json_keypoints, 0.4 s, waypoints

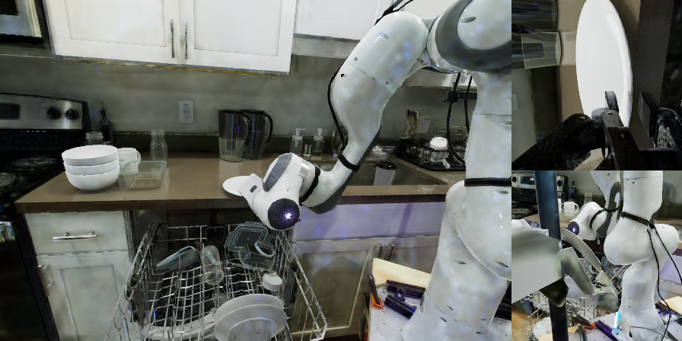R 548 -155 28, 55 -77 -32, -19 25 -95, 22. Camera 224 551 390, 40 -86 -33, -90 -44 6
{"arm": {"points": [481.7, -62.3, 66.7, 552.2, -159.9, 48.3, 544.1, -149.3, 8.7]}}

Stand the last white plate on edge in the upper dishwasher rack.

{"arm": {"points": [495.1, -77.4, 62.4, 566.1, -174.0, 40.5, 557.7, -162.3, 1.5]}}
